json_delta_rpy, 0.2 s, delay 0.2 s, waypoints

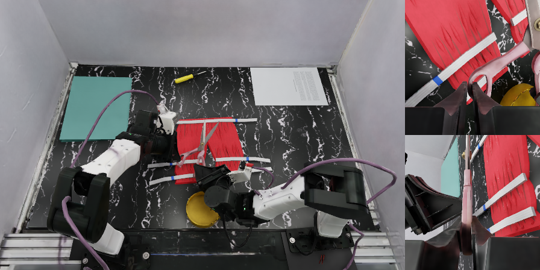R 228 46 100, 96 18 -21, -11 -44 -89, 9. L 288 116 73, 31 -60 -74, -49 -77 41, 6. Camera -171 92 945, 52 -7 -85, -10 -100 2

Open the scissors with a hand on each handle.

{"right": {"position": {"x": 1.5, "y": -1.6, "z": 3.6}, "rotation": {"roll": 0.3, "pitch": -0.8, "yaw": 0.4}, "grip": 0.00}, "left": {"position": {"x": 4.2, "y": -6.3, "z": 6.1}, "rotation": {"roll": -1.1, "pitch": -0.5, "yaw": -1.2}, "grip": 0.00}}
